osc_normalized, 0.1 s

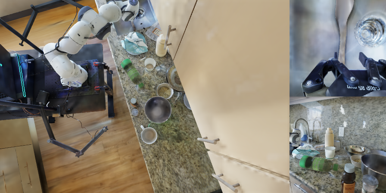R 497 535 -109, -7 25 -97, 97 26 0, 60. Camera 505 -485 1372, 1 18 -98, 99 -12 -1

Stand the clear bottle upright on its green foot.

[0.000, 0.000, 0.000, 0.000, 0.000, 0.000, -0.33]
